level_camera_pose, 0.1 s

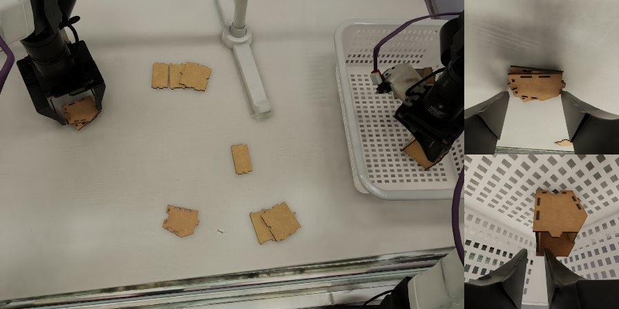R 416 650 279, 6 99 -12, 69 5 73, 22. L -222 698 358, 0 100 0, 88 0 47, 63. Camera 719, 8 93 37, 100 -9 0
R604663320506599488569505573022 L444675339500600500588500547063

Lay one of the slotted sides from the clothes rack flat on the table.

R604658320507599490569503573022 L444675339501600500588499548062
